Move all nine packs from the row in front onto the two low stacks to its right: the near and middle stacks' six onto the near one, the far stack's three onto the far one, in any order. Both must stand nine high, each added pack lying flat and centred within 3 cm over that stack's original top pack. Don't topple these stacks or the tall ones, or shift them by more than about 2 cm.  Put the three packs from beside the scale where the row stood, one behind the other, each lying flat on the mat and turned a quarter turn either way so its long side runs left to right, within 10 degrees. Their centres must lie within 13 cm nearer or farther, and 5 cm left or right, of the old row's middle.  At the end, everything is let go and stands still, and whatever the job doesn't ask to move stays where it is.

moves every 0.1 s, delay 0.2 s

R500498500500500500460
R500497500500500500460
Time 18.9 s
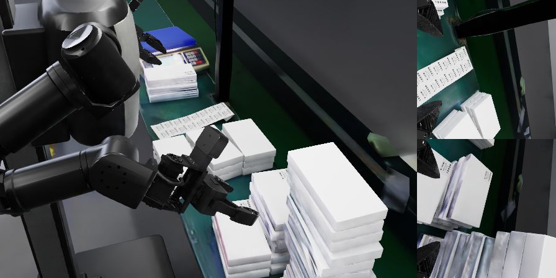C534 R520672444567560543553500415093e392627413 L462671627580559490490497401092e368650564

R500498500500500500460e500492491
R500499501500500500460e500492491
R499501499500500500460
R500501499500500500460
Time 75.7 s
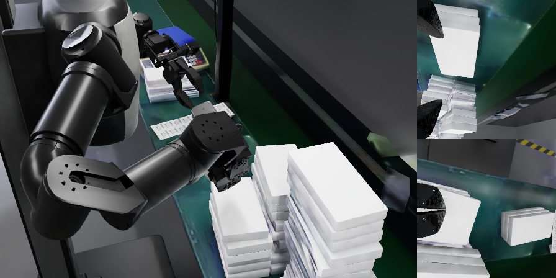C534 R507681471502585552589474538000e447608376 L492686576558553438533415458090e380631614

R490499537499495497500
R494501537499496498500
R499504535498496498500
R505507528496496496500
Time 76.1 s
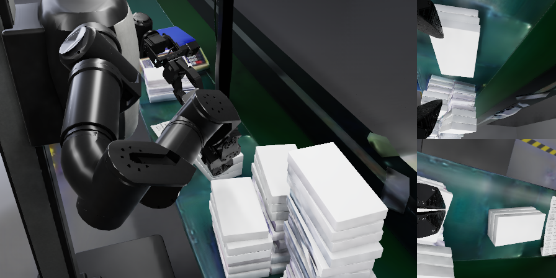C534 R504681487504585553586471541000e467600380 L492686576558553438533415458090e380631614

R509510531497496497500e564463557
R507511534499497500500
R510511533
R511512533
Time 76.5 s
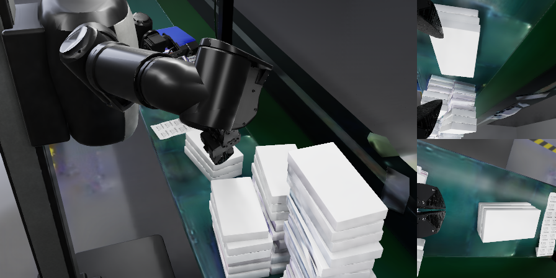C534 R507684500505586550584470544000e500577398 L492686576558553438533415458090e380631614

R513513532
R513511529
R508507520
R507505516
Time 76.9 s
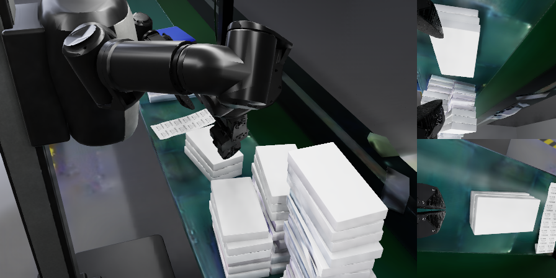C534 R512689512504587550584470545000e512577414 L492686576558553438533415458090e380631614

R507505516
R506505516
R504504513
R504503511
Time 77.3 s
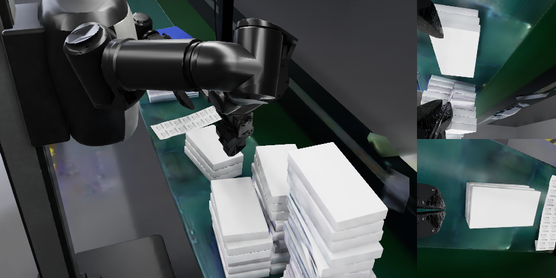C534 R516692519504587550584470545000e516579421 L492686576558553438533415458090e380631614

R503502510
R502501508
R501501507
R501501507
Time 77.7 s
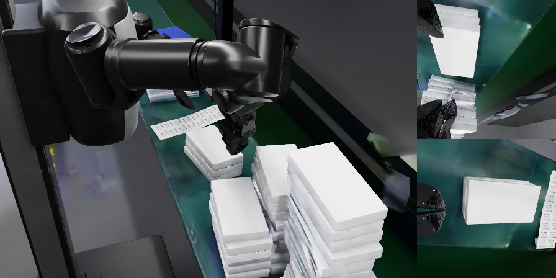C534 R517693522504587550584470545000e517580425 L492686576558553438533415458090e380631614

R500501507
R501501507
R500500505
R499499503
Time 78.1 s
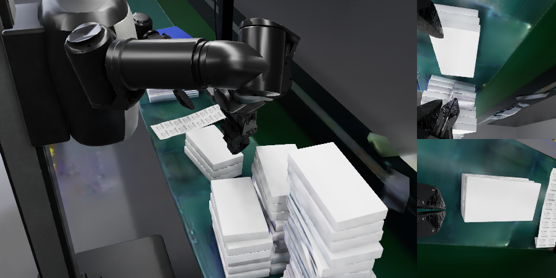C534 R518694524505586550584470545000e518581427 L492686576558553438533415458090e380631614

R498499502
R498499502
R498499502
hold
hold
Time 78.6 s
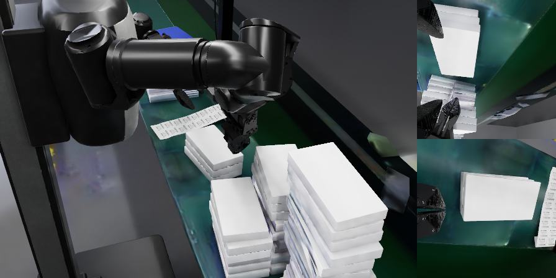C534 R519694525505586550584469545000e518581428 L492686576558553438533415458090e381631614

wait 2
R500506501 L500506500
R499511502 L500512500
R500514502 L501515500
R499514502 L501515499
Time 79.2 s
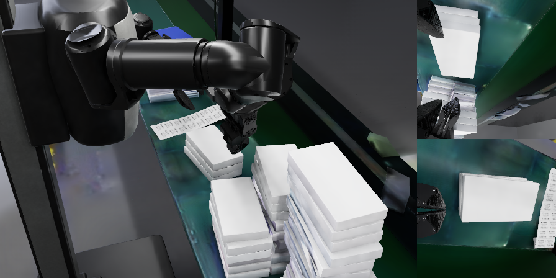C534 R518695525504586550584470545000e519582428 L492687576557553438533415458090e381631613

R500515501 L501514499
R499515501 L501514499
R500509500 L501508500
R500509501 L501509500
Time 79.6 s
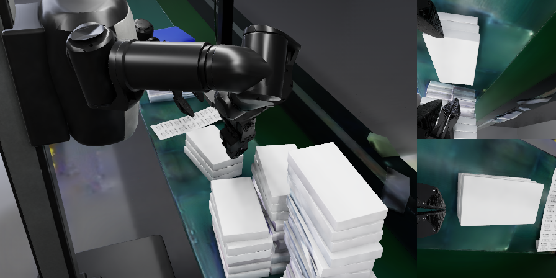C534 R517701527504586550584470545000e520586431 L492693576557553438533416458090e382634612

R501511502 L502512500
R500514501 L501515499
R499514501 L501515499
R499515501 L501515499
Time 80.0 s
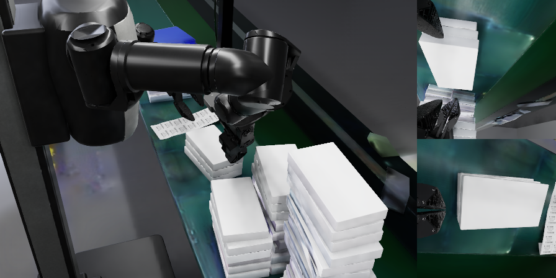C534 R517704527504586550584470545000e520588433 L492697576557553438533416458090e383635611

R499515502 L501514499
R501509500 L501508499
R500509500 L501509499
R501511501 L501512500
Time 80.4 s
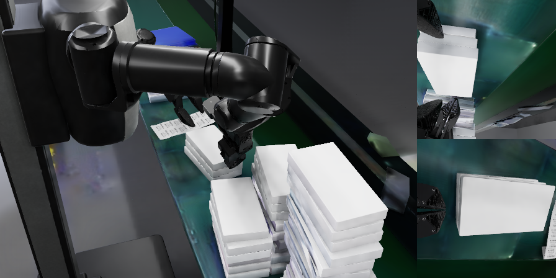C534 R516710528504586550584470545000e521592435 L492703576557553438533415458090e384638610

R499514502 L501515499
R500514502 L502514499
R499515501 L502514499
R500515501 L502515500
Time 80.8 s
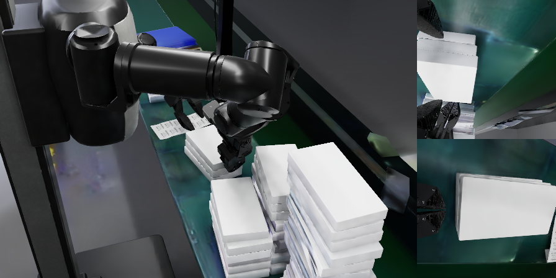C534 R516715529504586550584470545000e521595437 L492708576557553438533416458090e386639609

R500509500 L502509500
R500508501 L502508498500500499495
R500511503 L504511497500500499495
R499514503 L504514495
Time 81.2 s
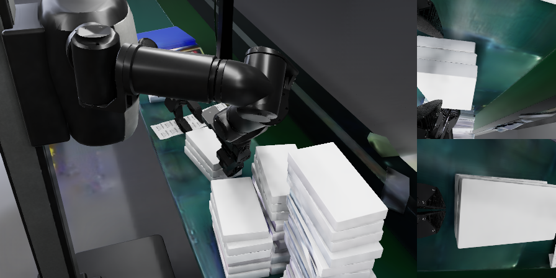C534 R516719529504586550584470545000e521599439 L492713575557553438533416458090e387641608

R499513502 L504513496
R498509505 L505508493
R497507507 L507503490
R497504508 L507500490
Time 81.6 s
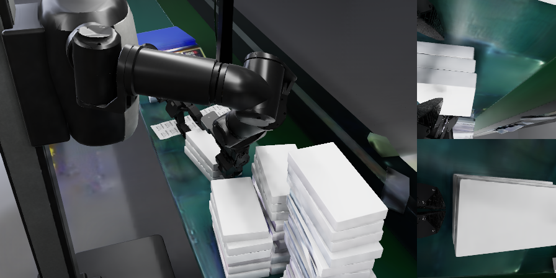C534 R515724531504586550584470545000e520602441 L492718574557553437532415458086e389643607

R498502507 L506500492
R498500507 L506500493
R497499509 L505500493
R497498507 L504499494500500499495
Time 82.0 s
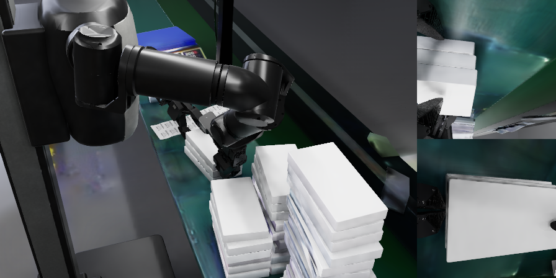C534 R514726533504587550584470545000e520604444 L494719571557553438532415458086e390645605

R496497507 L503498495499500499495
R496496507 L503497495499499499495
R496496507 L503497495499499499507
R497490505 L504491493
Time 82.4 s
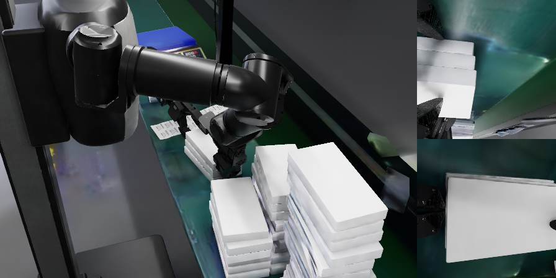C534 R514726534505587549584470545000e520604445 L495719571557554438533416456086e390645605

R498485503 L504485492
R499481503 L505482491
R498484504 L504485492
R498484504 L504485492
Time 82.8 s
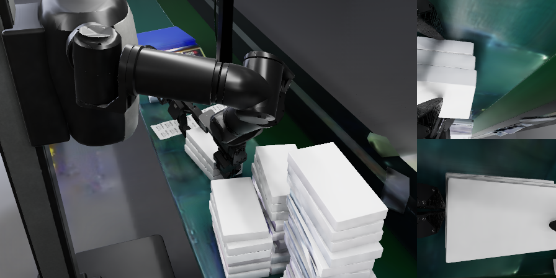C534 R514724533505587549584470545000e521603444 L495717570558555439533416456086e389645604

R498483504 L503483491
R498481504 L504481491
R498484504 L503485492
R497489506 L503490494
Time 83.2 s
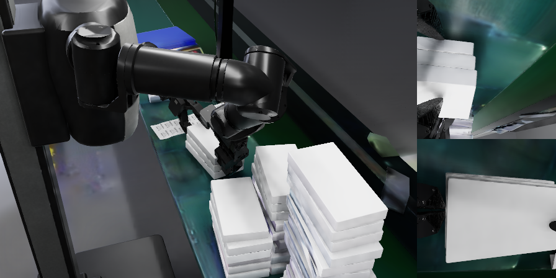C534 R515719531505587549584470545000e521599442 L496712569558555439534417456086e388644605

R496493507 L502494494
R496495507 L502495495
R496495507 L502495495
R496495507 L502495495
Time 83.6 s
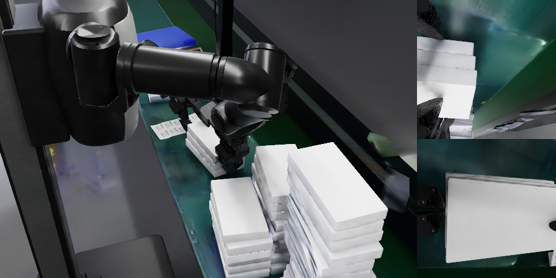C534 R515717531505587549584470545000e521597440 L496710568558555439533416456086e387644605

R496495507 L502495495
R496495507 L502495495
R496495507 L502495495
R496495507 L502495495
R496495507 L502495495
R496495507 L502495495
R496495507 L502495495
R496495507 L502495495
R496490503 L503491491498502499500
R496486499502500500500 L503486487498503499500
R496484497502501500500 L504484485499503499500
R496484497502501500500 L504484485498503499500
R496484497502501500500 L504484485498503499500
R496484497502501500500 L504484485499503499500
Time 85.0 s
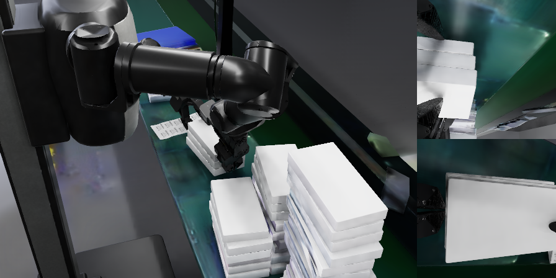C534 R515713528506587549585470544000e521595437 L497707565556555438533416456086e388644605

R496484497502501500500 L504484484499503498500
R497484497502501500500 L504485484498503498500
R496484497502501500500 L504485485498503499500
R496484497502501500500 L503484485498503499500
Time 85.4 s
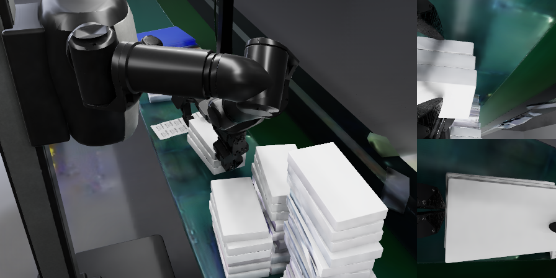C534 R515710524507587548586470541000e520592433 L498703562554555437531417454086e389644606

R496484498502501500500 L503484484498503499500
R497484497502501500500 L503484484498503499500
R497484497502501500500 L504483484498503499500
R497484497502501500500 L504484484498503499500
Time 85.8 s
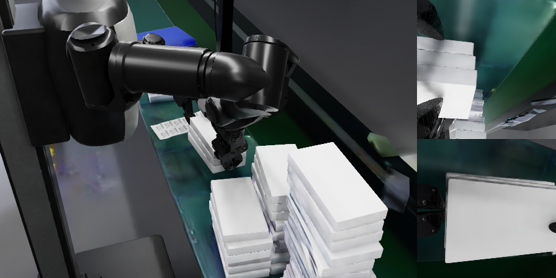C534 R514705519509588548587470539000e519588428 L499698558552555435530417454086e390644607

R497484498502501500500 L503484484498503498500
R497483498503501500500 L503483484498503498500
R497483498503501500500 L503483484498503499500
R497484497502501500500 L503483484498503499500
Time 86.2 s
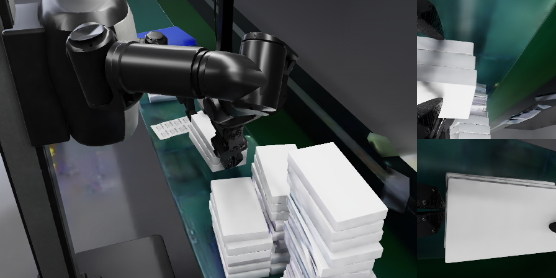C534 R514701516510588547588470536000e517586424 L500695555550555433528416453086e392644607

R496484497502501500500 L503484484498503499500
R496484497502501500500 L503484484498503499500
R496484497502501500500 L503484484498503499500
R497483498502501499500 L503483484498503499500
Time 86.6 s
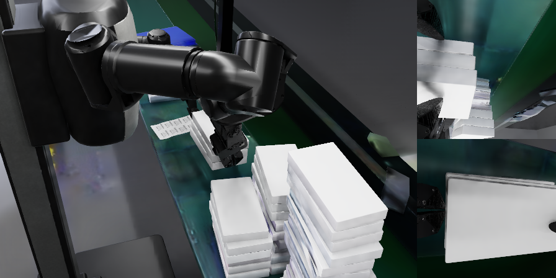C534 R514697512511588547589470534000e515583418 L501690551548555432527417452086e394644608

R497484498503501500500 L502483484498503499500
R497484498503501500500 L502484484498503499500
R497484497 L502484483498503499500
R497484497502501500500 L502484483498503499500
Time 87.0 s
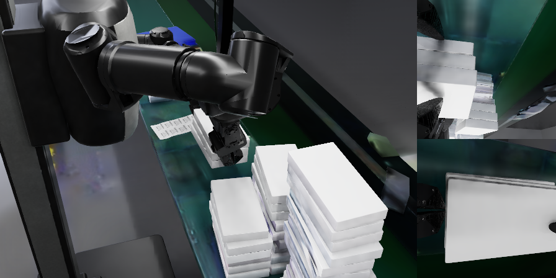C534 R514692508513588547590470531000e512581413 L502686548546555431526417451086e396644609

R497484497 L502484483498503499500
R497484497502501499500 L502484483498504499500
R497484497503501499500 L502484484498504499500
R497484498503501500500 L502484484498503499500
